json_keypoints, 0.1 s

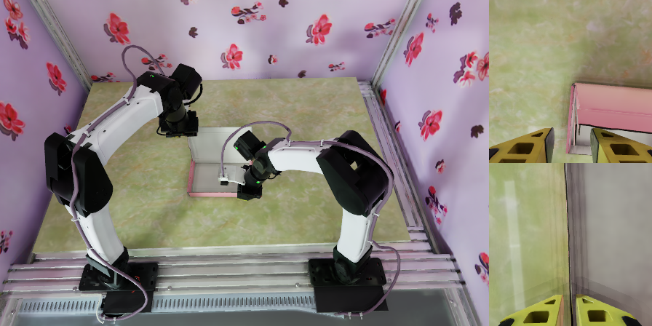R 240 -23 26, -2 41 -91, 100 -5 -4, 6. L 363 136 176, 29 2 -96, 4 -100 -1, 27. Camera -181 -34 848, 54 0 -84, -2 -100 -1
{"right": {"points": [241.9, -72.2, 135.6, 226.6, -22.6, 26.5, 253.0, -23.9, 25.5]}, "left": {"points": [327.6, 133.9, 290.5, 363.6, 112.8, 175.6, 361.7, 159.5, 175.9]}}

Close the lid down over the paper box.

{"right": {"points": [242.0, -72.0, 135.5, 226.4, -22.6, 26.5, 253.2, -23.8, 25.4]}, "left": {"points": [327.6, 133.9, 290.5, 364.0, 104.6, 175.6, 361.4, 167.7, 176.0]}}
